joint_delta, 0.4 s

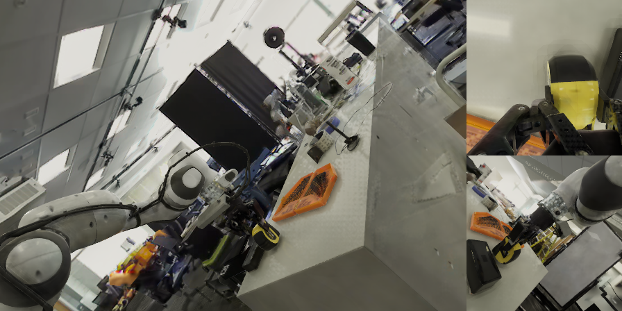R joints 28 21 -6 -95 4 116 -5, 605 259 64, -2 2 -100, -41 91 2, 44. Camera 229 -534 345, 55 83 -7, 52 -41 -75

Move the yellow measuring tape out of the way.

R503514498522484495503460
